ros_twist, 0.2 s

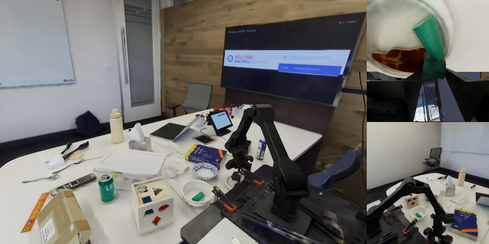R 249 -263 40, -34 -27 -90, 20 -96 21, 40. Camera -87 566 659, 67 -65 -35, -68 -73 4

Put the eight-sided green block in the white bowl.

twist: {linear: {x: 0.013, y: 0.013, z: 0.033}, angular: {x: 0.00, y: 0.00, z: 0.00}}
gripper: {position: 0.035}
